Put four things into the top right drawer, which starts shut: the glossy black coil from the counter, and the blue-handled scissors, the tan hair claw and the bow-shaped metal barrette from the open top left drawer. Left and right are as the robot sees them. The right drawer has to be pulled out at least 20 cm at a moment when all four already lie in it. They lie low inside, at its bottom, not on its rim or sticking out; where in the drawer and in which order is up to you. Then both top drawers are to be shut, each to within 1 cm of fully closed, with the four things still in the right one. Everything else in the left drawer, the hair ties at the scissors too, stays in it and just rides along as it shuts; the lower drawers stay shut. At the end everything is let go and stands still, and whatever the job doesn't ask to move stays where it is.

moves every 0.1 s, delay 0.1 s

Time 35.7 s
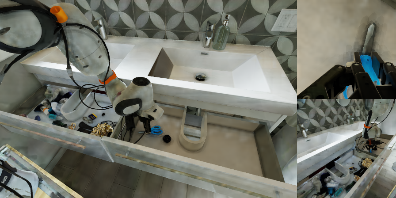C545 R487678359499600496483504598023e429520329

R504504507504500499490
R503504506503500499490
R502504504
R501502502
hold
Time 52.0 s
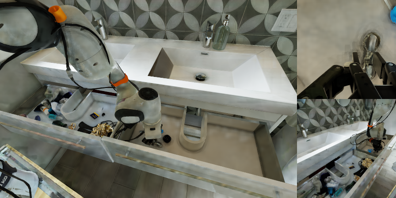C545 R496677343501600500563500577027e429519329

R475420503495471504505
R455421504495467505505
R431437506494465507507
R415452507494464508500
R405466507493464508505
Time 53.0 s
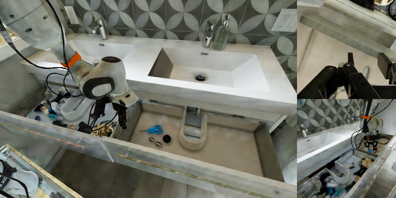C545 R456654356495599485484514598041e404496327

R411488508497466509500
R413490507496466509500
R414491507496466510505
R416492507496466510505
R417493507496466510506
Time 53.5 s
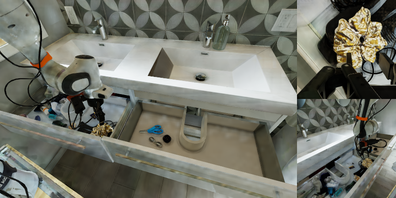C545 R426656363492598480447513584045e395493328

R419494506496466510500
R422495506496467511505
R426496506496467511500
R439498504496472509500
R450499504496476508500
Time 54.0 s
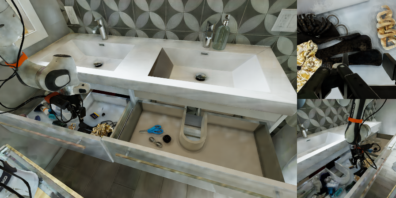C545 R390658370488596473414503550054e387493332

R472498501496484504500
R490496498497491502500
R502495495497495500500
R506493493497497499500
R507492492497498499500
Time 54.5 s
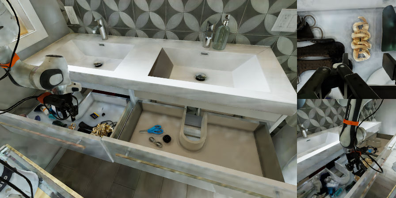C545 R379659372487595470407498536054e385495334

R507492492497498499500
R507492494
R506492495
R504493497
R501495498
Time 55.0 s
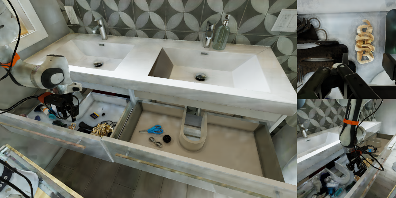C545 R380658371488594468406500535054e385495334

R500497498
R499499497
R499500497
R499500497
hold
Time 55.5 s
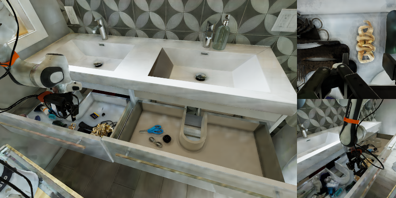C545 R381657370488594467406500534054e385494333

hold
hold
hold
R499501502
hold
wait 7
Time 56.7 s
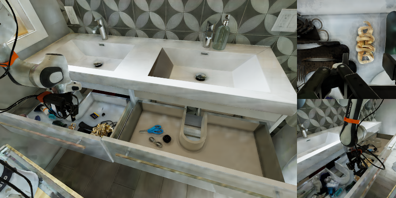C545 R381657370488594468406500534054e384494333

hold
R494513497
R489524495500501500500
R486538490
R484548487
R487547487
R491543489
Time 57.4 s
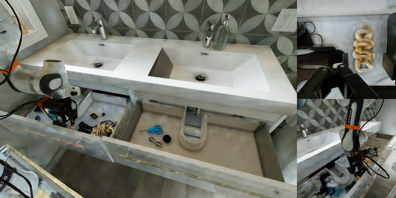C545 R377665368489594469406500535054e384498338

R495533493
R498525498
R499516502
R499511504
R499507505
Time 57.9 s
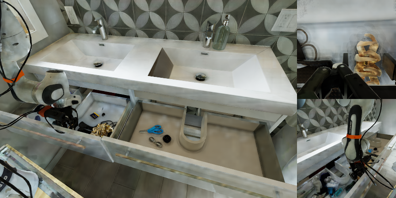C545 R375674364489594468406500535054e385505344

R499506505
R499505504
R499506504
R499505503500501501460
R499505502499501501460
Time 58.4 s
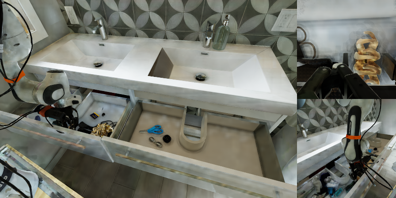C545 R375675365488594468406500535053e385506345

R499503501499501500460
R500501500500501500460
R501491503500501500461
R502481506500500500461
R503461507500500500461
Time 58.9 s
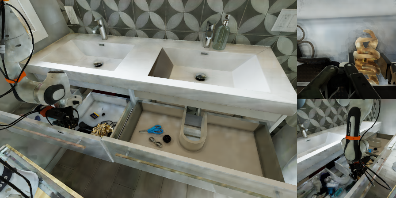C545 R375676365488594469406500535039e385506345

R503443506
R502432502
R501428497
R499445491
R498463487
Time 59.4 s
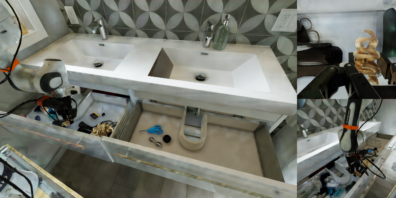C545 R377663371489594469406501535039e383498338

R497479485
R497488485
R497491487
R498491491
R500492496
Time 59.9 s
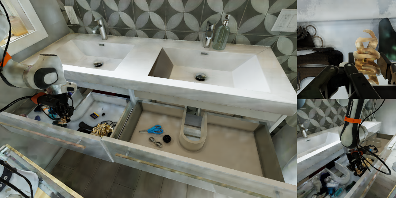C545 R376656368489594468406501535039e382492331

R500493499
R500496500
hold
hold
R500502501
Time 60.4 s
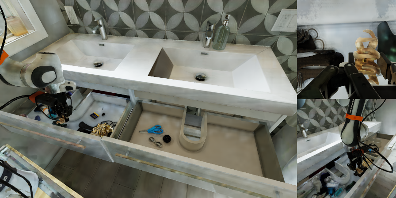C545 R376653367488594468407500536039e382490329

R500503501
R500502501
R500502501
R500502501
R500502501
R500502501
R514501497
R527500492
R550499484
R569497477
R582494473
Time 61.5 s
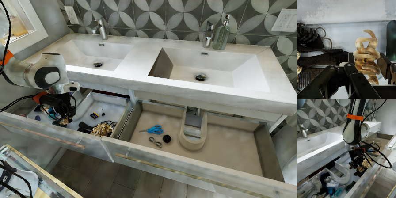C545 R383654365487594468407499536039e385490328

R587491470
R586488470
R584487470
R583487472
R584488474
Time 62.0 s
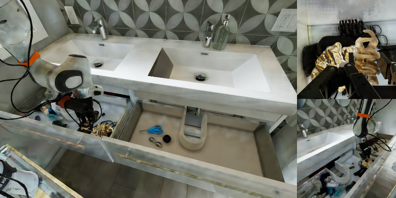C545 R415653355486594469407499537039e395490323

R586490475
R587492475
R588496475
R588501475
R588509474498498499490
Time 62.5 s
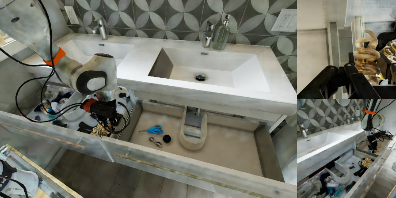C545 R446648345487595471407499537039e405491319

R588516474497498499490
R574538478497497500490
R561558482497497500490
R539569489497497500490
R524573496498497499490
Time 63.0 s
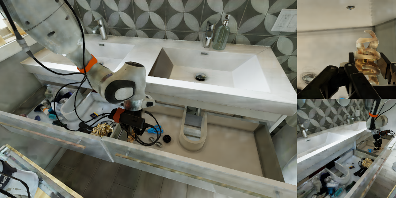C545 R472656335486594470407498538038e418500320

R514562502499497498490
R510549506500498498490
R511533508
R512521508501500497490
R512512508501500497490
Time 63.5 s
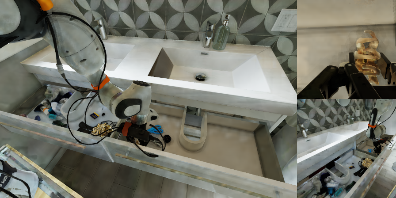C545 R474675333485593467407498535038e427514327

R510507507502500497490
R509505506502500497490
R507504506502501497490
R507504505
R507504505
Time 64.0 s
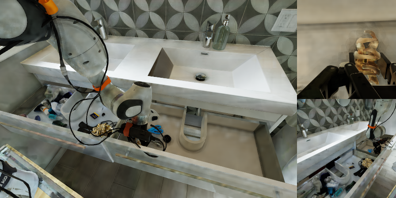C545 R475677334486593467406499535038e428516328

R505504504
R503503503
R502502502
hold
hold
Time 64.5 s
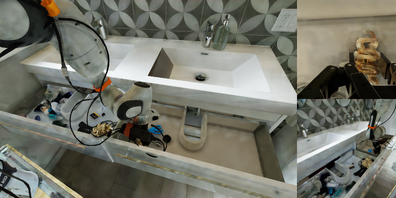C545 R477677335488594469407500536038e429517328

hold
hold
hold
R500500499499499500517
R500499499499499500517
R501487503499499500517
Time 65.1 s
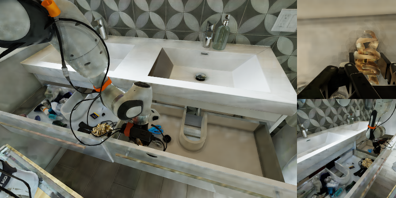C545 R477678335488594469407500536041e428517328

R503475507499499500511
R501453507502500501500
R496433505505501502500
R489416499509502503500
R480406491513503505500
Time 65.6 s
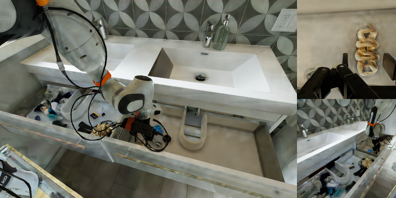C545 R480669338489595472407501537055e426511324

R470402484516503506500
R463403479518502506500
R452409475518501506500
R443415472518501506500
R431432464519501506495
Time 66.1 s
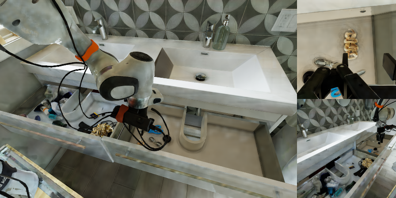C545 R476637334484598491410489542055e412489305

R424446456519500505495
R420467447519500505495
R419482442519499504500
R426503452517499503500
R433519466516499503500
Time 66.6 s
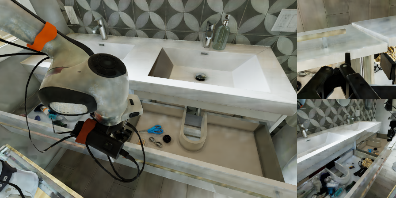C545 R455623316477597512412474540048e391477287

R449532488511499501500
R464541502507498500500
R475543510503498499500
R482543512501497499500
R488532508500497500500
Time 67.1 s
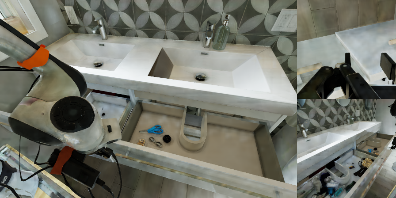C545 R440634312476594524413468538048e389476285

R492521503499497500500
R497510501
R500504502
R500501503
R499501503
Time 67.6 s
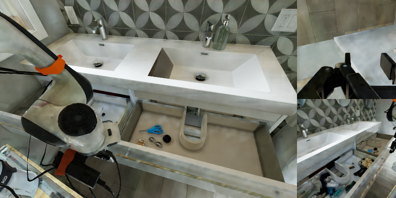C545 R438640313475594522413468537048e396478291

R498501502
R498501500
R498501498
R498501497
R498501497
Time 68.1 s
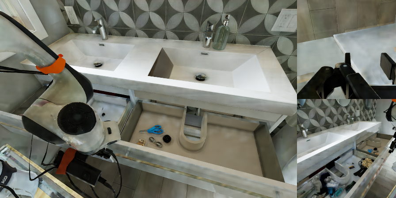C545 R438640314475594523412468536048e396478291

R499500498
hold
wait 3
R502499506
R504499513
R506499518
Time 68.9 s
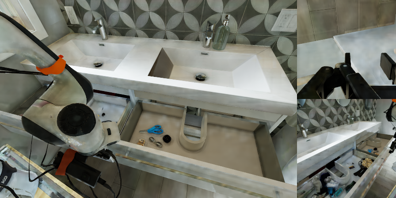C545 R437640314475594523412468536048e397478291

R508499521
R510500523501501500500
R510501523
R510502524501502501500
R510503525502503501500
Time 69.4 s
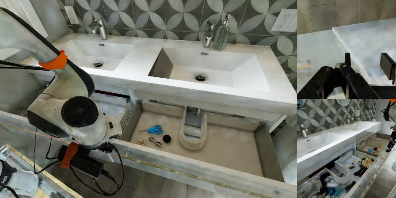C545 R439640319476594524411469534048e397479293

R514502533504503500500
R517502542506503499500
R522502555508503498500
R526501566510503497500
R530500577511503496500
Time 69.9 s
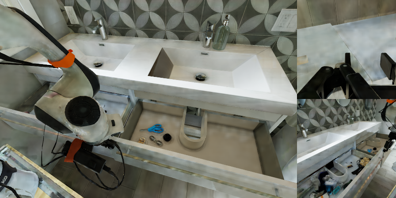C545 R441641326478593529413468537048e399480296

R534499587513502496500
R536499592514502496500
R537499595515503496500
R537498595515503496500
R536498593515503496500
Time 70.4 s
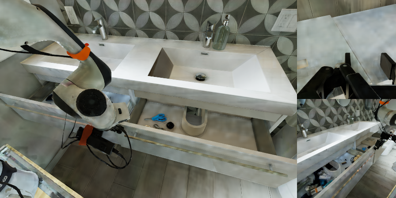C545 R448642347484590541413468537048e404484304

R536497591515503496500
R535497589515504496500
R534497585515504496500
R533496582515503496500
R530496574513503497500
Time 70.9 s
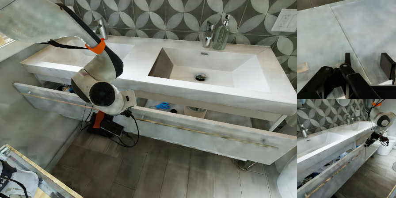C545 R455642371491584553413468536048e410489312

R528496567511502498500
R525496558509501499500
R523495551507501499500
R519495543506501500500
R516495537505501501500
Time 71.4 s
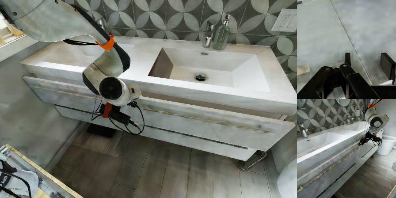C545 R461642386494580559412467535048e413494317

R514495532504502501500
R512495530503502501500
R512495530503502501500
R512495530503502501500
R511495529503502501500
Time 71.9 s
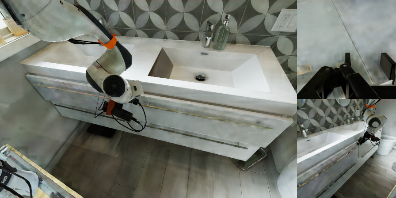C545 R463643391494579560412467534048e414496319

R510495527503502501500
R510495525503502501500
R509495523503502501500
R509495522503502502500
R509495522502502502500
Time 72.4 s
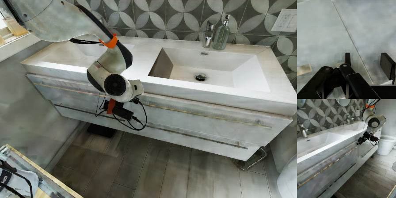C545 R463643392494579561412467534048e415497320

R508495521
R508494519
R507494516
R506495513
R504495510
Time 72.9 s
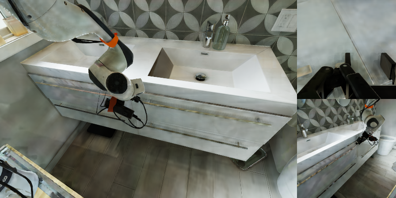C545 R464643395494579561413466535048e416498320

R503495507
R503495505
R502496504
R502496504
R502496504
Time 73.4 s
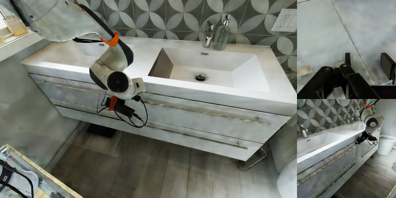C545 R465642396494579561413466536048e416498320

R502496504
R502496504
R502496504
R502496504
R502496504
R502496504
R501489494
R500483484
R497473471
R494465459
R486457448501499500515
R478454441501499502515
R471451439501499502528
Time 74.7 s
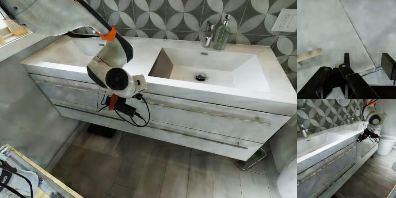C545 R468634391496578562412468536055e412493315

R467449439501499503519
R466455446501498503524
R466461451500498503519
R470476462500499503510
R473488471500499504500
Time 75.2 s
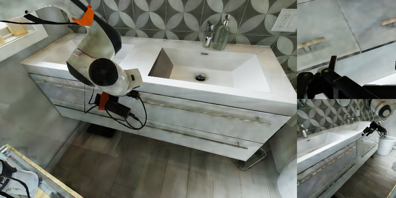C545 R466618378497578562412468535087e400482303

R476497477500499504500
R479503480500498504500
R482504481500498504500
R483504482500499503500
R486502484
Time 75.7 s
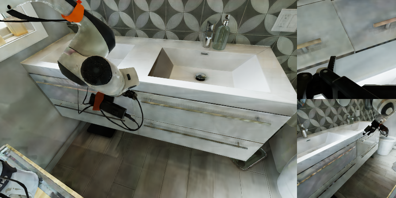C545 R462616375496578562412467535088e396480299

R490499489
R494498495
R498498498
hold
hold
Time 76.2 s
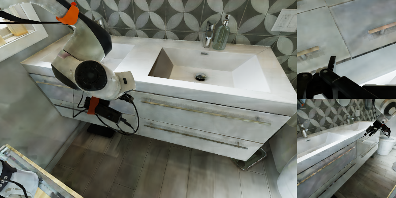C545 R459615371494578562413465535088e394479297

R502502501
R502502501
R502502501
R502502501
R502502501
R502502501
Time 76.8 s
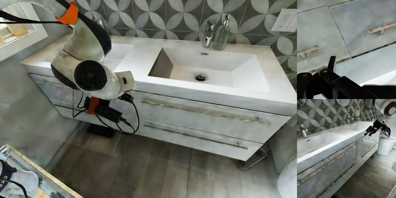C545 R459615371494578562413466535088e394479297

R502502501
R502502501
R502502501
R502502501
R502501501
R502501501
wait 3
